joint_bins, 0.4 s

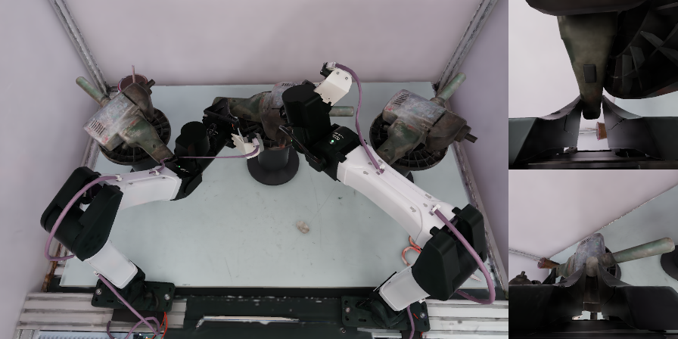R joints 40 86 79 -16 42 44, 388 -80 315, 95 -3 -30, -17 -87 -46, 24. L joints -32 92 44 43 -2 81, 431 99 238, 89 -46 -6, -13 -12 -98, 39. Camera -192 -49 967, 52 8 -85, 8 -100 -4

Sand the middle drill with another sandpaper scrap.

123 135 135 127 125 127 0 128 128 128 128 128 128 0
